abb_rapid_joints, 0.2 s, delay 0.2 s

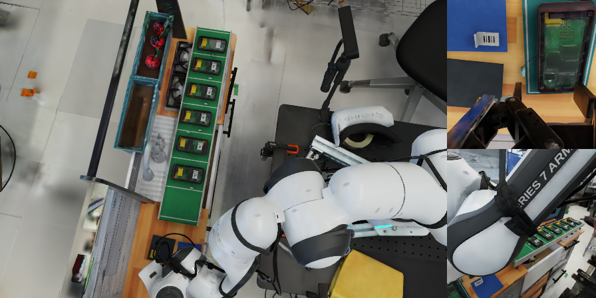R joints 17 68 15 -81 -44 153 55, 623 374 51, 20 3 -98, -10 100 1, 60. Camera 455 201 1291, 5 -24 -97, -98 -19 0
MoveAbsJ [17.1,67.7,15.4,-80.8,-44.1,153.4,55.2], vmax, fine, tool0;
g_MoveTo 60.4;

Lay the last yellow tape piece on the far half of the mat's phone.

MoveAbsJ [10.4,71.0,16.4,-73.7,-39.3,148.8,49.0], vmax, fine, tool0;
g_MoveTo 15.7;
